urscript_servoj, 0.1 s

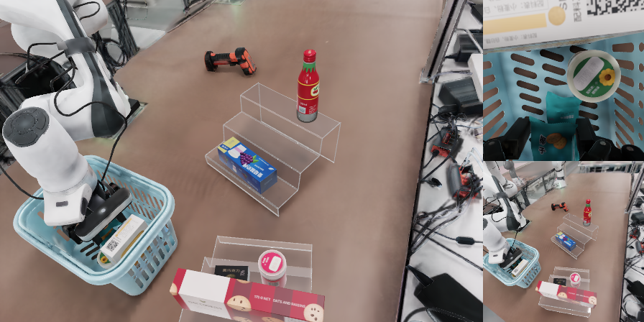R joints -27 19 -20 -127 5 140 -37, 346 -392 71, -10 3 -99, -22 -97 0, 52. Camera 883 -598 734, -36 57 -74, 90 41 -12
servoj([-0.4703, 0.3392, -0.3557, -2.2209, 0.0939, 2.4491, -0.6520])
rq_move(47)

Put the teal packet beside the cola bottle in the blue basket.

servoj([-0.4959, 0.3895, -0.3349, -2.1919, 0.1316, 2.4877, -0.6940])
rq_move(206)
